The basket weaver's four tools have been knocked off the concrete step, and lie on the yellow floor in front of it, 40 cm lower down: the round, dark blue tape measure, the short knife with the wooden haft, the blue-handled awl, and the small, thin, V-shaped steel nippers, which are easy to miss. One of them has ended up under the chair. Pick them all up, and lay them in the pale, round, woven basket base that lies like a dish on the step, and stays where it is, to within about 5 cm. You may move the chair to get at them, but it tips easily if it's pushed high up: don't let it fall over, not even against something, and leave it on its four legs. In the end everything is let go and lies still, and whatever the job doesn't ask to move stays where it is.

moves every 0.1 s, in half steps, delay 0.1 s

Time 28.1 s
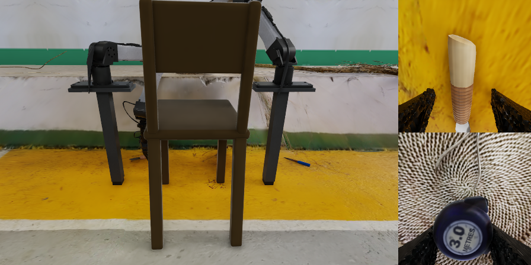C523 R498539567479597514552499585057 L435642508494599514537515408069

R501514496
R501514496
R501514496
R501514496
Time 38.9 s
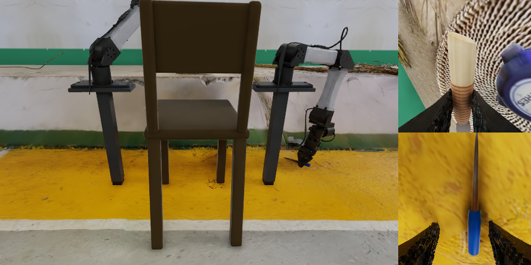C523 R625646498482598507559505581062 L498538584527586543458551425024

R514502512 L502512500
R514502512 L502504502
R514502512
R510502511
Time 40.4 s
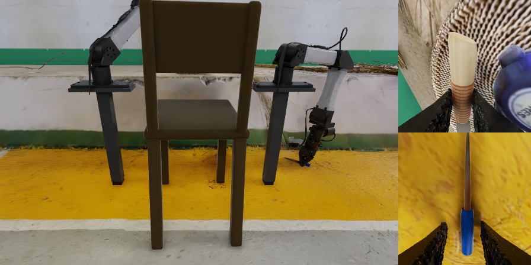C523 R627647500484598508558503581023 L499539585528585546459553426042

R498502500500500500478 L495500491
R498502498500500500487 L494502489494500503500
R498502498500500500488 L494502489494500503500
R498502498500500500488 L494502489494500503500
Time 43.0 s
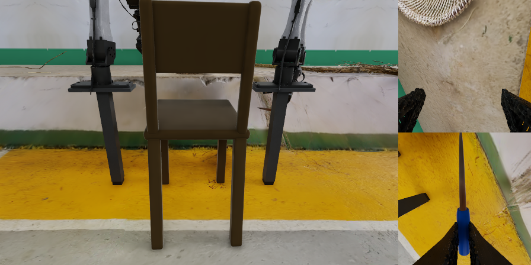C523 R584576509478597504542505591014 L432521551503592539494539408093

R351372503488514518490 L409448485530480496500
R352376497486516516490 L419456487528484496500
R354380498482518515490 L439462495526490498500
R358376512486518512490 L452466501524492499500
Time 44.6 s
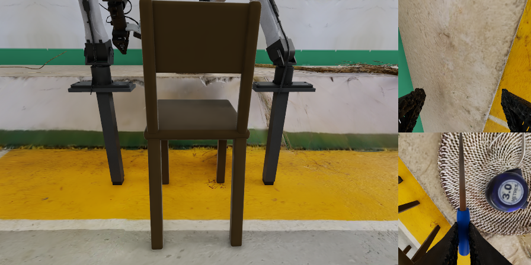C523 R491529551475596510555506583014 L412514543497587550509550414093

R460486546507526495490 L499498508
R467494541507522495490
R484496529505518495490
R489494526506514497490
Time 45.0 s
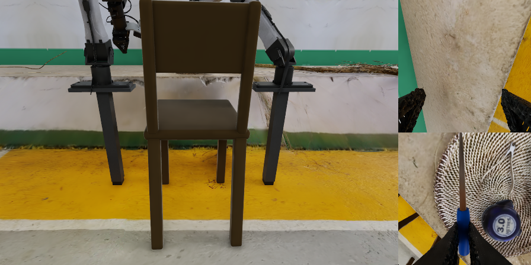C523 R484531557478597514561503579014 L412514544497585552509552415093

R498486516504510499490
R500478514506508501490
R500474512506508501490
R500474512506508501490
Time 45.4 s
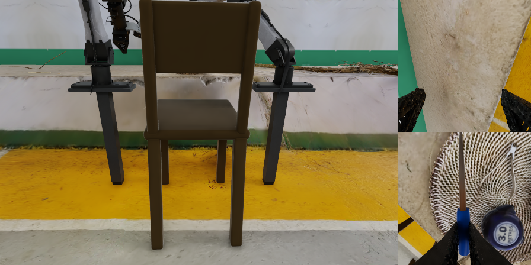C523 R484533558479597513562503578014 L412514544497585552509552415093

R500474512506508501490
R500474512506508501490
R499478510506506501490
R501484506
R501488504
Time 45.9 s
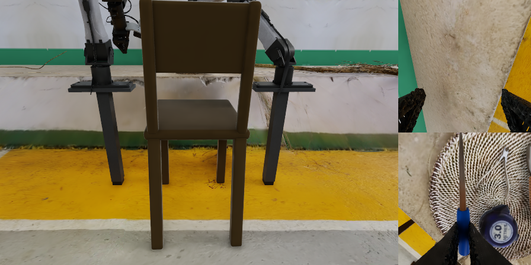C523 R484531559480597516564501577014 L412514544497585552509552415093

R500488502
R498488502
R498490500
R498490500
R498492500
R498492500
R498492500
R500492500
R500492500
R500492500
R500492500
R500492500
R500494500
R500494500
R500494500
R500494498
R500496498
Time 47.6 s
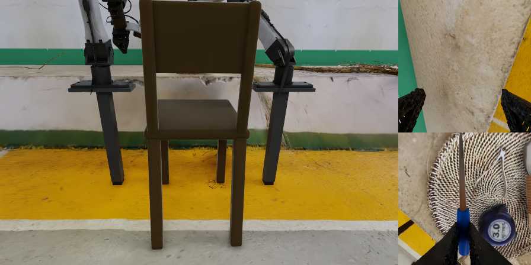C523 R484530559480597516565501576014 L412514544497585552509552415093

hold
hold
R502516498
R502524498
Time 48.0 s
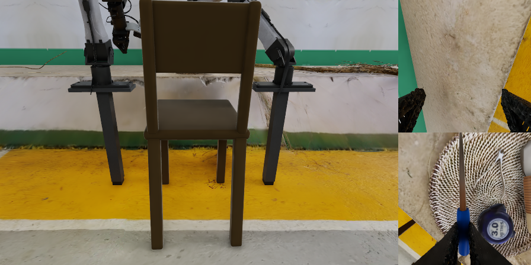C523 R484530559480596517565501576014 L412514544497585552509552415093

R502540498
R500550500
R495550505
R491544509
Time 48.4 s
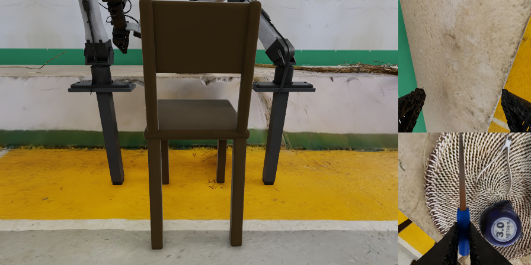C523 R485535558482597514565501576014 L412514544497585552509552415093

R489538510505500505490
R489534510
R491528509
R489520510
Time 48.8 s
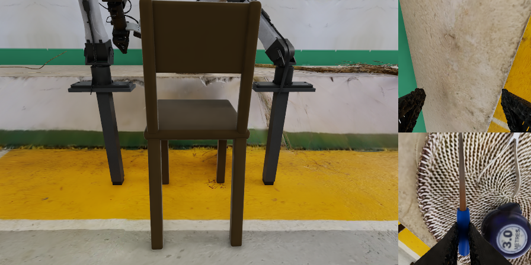C523 R485538558481597515565501576014 L412514544497586552509552415093

R493518507
R495518505
R495518505
R495516505
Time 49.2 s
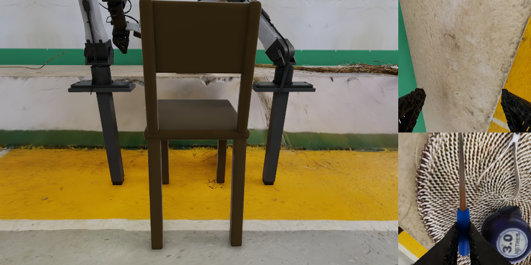C523 R485539558481597516565501576014 L412514544497586552509552415093

R495514505
R496514503
R498514500
R500512500
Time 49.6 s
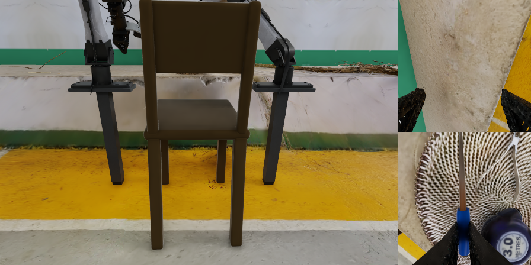C523 R484539559480596517565500576014 L412514544497586552509552415093

R500508500
R500508500
R500508498
R502508498
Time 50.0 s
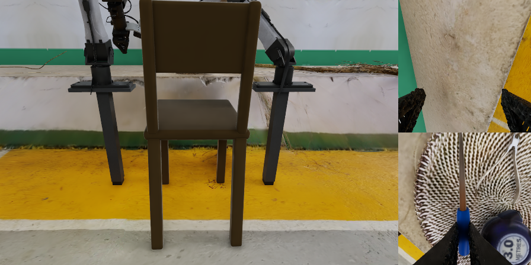C523 R484540559479596517565500576014 L412514544497586552509552415093

R502508498
R502508498
R502508498
R502508498
R502508498
R502508498
R502506498
R502506498
R502506498
R500506498
R500506500
R500506500
R500504500
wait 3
R500496500500500500522
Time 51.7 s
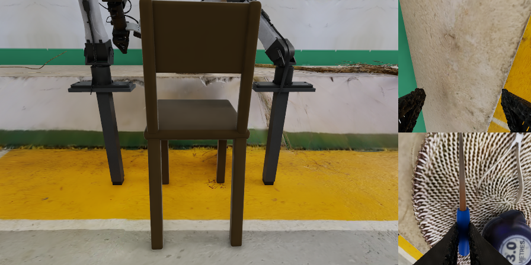C523 R484541559480597517565500576014 L412514544497586552509552415093

R500494500500500500522
R498492500500500500518
R500492502
R503482504
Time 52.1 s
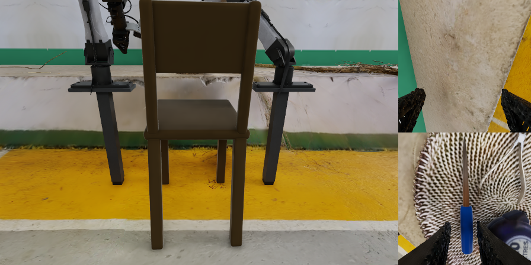C523 R484541559480597516565501576035 L412514544497586552509552415093

R503472504
R504446501
R508426497
R520410485
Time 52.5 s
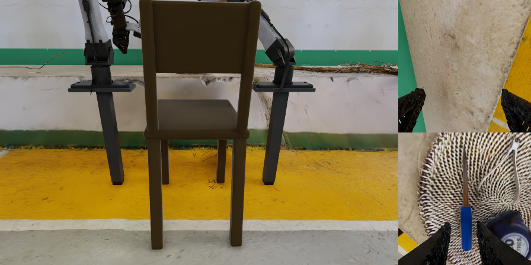C523 R483537559479596517565501576035 L412514544497586552509552415093

R532398471498500498500
R544386457500500498540
R550364453505500503540
R548364455507500505540
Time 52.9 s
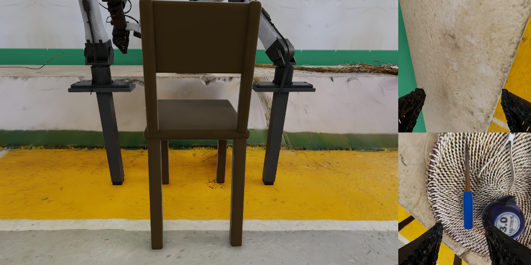C523 R487528555481597514565501576074 L412514544497586552509552415093

R548382455506502503521
R539418464502502502511
R536448469
R529464478
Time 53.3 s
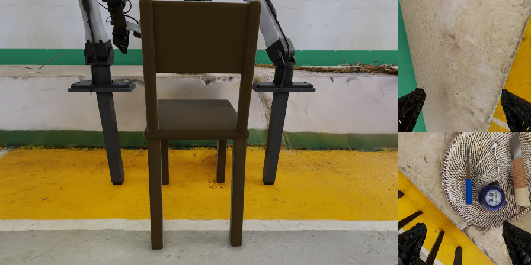C523 R491516551479596516565501576094 L412514544497586552509552415093

R524468483
R520464487
R519464489
R517462490
